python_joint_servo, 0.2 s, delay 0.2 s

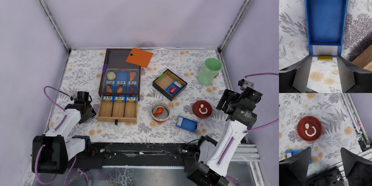R joints -36 44 53 -56 -7 -8, 175 -409 216, 63 -29 -72, -42 -91 0, 64. L joints -2 62 26 -35 -14 -34, 187 329 34, 34 25 -91, 57 -82 -1, 53. Camera -174 -3 966, 49 3 -87, 1 -100 -2
right.servo_j([-0.627, 0.763, 0.927, -0.977, -0.130, -0.134])
right.gripper.move(0.064)
left.servo_j([-0.036, 1.085, 0.460, -0.602, -0.248, -0.589])
left.gripper.move(0.053)

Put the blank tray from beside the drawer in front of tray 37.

left.servo_j([-0.036, 1.085, 0.460, -0.598, -0.248, -0.589])
left.gripper.move(0.050)
